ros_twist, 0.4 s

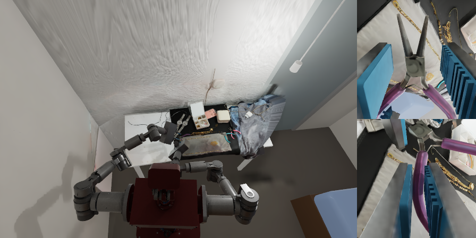R 442 -76 121, 74 -14 -65, 41 -68 61, 9. L 495 -51 113, 22 -56 -80, 84 -29 45, 36. Camera -122 -37 1321, 54 -1 -84, 2 -100 3

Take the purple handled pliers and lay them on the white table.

right_twist: {linear: {x: 0.000, y: 0.000, z: 0.000}, angular: {x: 0.00, y: 0.00, z: 0.00}}
right_gripper: {position: 0.000}
left_twist: {linear: {x: -0.003, y: -0.004, z: -0.015}, angular: {x: -0.01, y: 0.02, z: 0.01}}
left_gripper: {position: 0.021}
